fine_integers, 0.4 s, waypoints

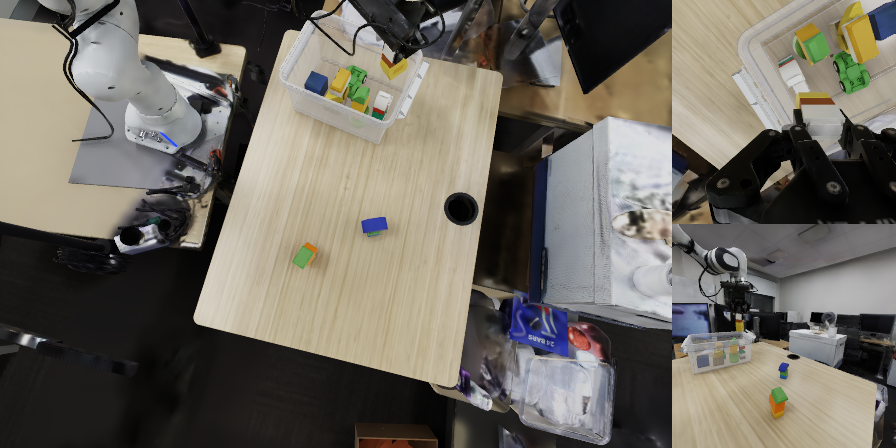R 591 72 263, -1 3 -100, -70 72 3, 32. Camera 531 -458 876, -3 22 -98, 99 12 0
59118,7194,26251,11783,-29095,-505,3246

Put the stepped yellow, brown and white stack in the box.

56016,13694,15614,18408,-25412,3,2
